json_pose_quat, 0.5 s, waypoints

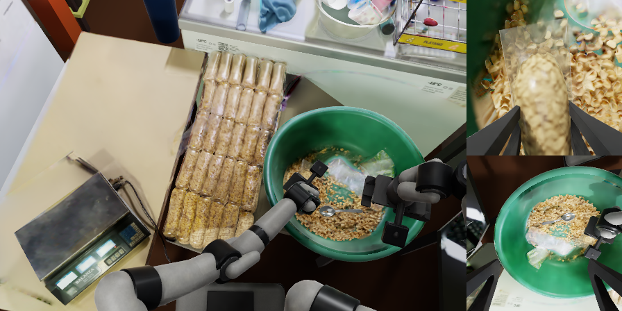R 296 -373 396, -2 -8 -100, 28 96 -8, 90. L 470 -242 33, 48 -19 -86, -60 -79 -16, 41. Camera 58 -38 1216, 40 2 -92, 3 -100 -2
{"right": {"position": [0.296, -0.373, 0.396], "rotation": [0.006, -0.141, -0.989, 0.040], "gripper": 0.090}, "left": {"position": [0.470, -0.242, 0.033], "rotation": [0.007, 0.907, -0.327, 0.265], "gripper": 0.041}}

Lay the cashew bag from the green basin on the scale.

{"right": {"gripper": 0.089}, "left": {"position": [0.449, -0.237, 0.191], "rotation": [0.123, 0.830, -0.499, 0.219], "gripper": 0.018}}
